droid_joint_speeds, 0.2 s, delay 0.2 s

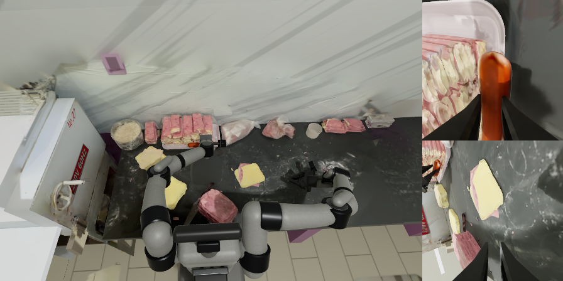R joints -47 84 -63 -68 98 58 -59, 326 -430 107, 41 72 -56, -28 -49 -83, 12. L joints -67 5 -78 -65 5 50 -29, 592 -11 73, 51 2 -86, -86 4 -51, 20. Camera -142 -11 1180, 57 -2 -82, -7 -100 -1

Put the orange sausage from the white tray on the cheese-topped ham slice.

[0.00, 0.00, 0.00, 0.00, 0.00, 0.00, 0.00, 0.87, 0.09, -0.05, -0.06, -0.03, 0.00, 0.12, 0.08, 0.88]
